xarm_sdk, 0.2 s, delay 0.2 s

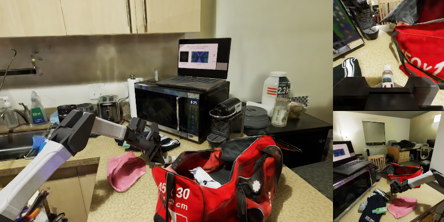R 625 120 21, 73 -45 -52, -57 -82 -8, 32. Camera 115 -529 561, 61 72 -34, 75 -65 -4
arm.set_servo_cartesian([624.5, 120.2, 20.8, -171.5, -58.4, -41.8])
arm.set_gripper_position(369)

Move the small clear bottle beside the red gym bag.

arm.set_servo_cartesian([565.9, 92.7, 76.2, -173.1, -60.0, -24.6])
arm.set_gripper_position(0)
